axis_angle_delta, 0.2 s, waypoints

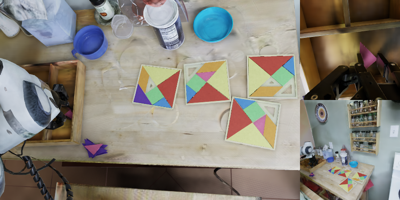R 354 269 22, 0 0 -100, 100 -5 0, 28. Camera 144 -205 856, 28 24 -93, 7 -97 -23

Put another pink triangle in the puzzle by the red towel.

position: -0.4 0.2 0.8; rotation: 0.00 -0.09 1.00 0.4; gripper: 2.2
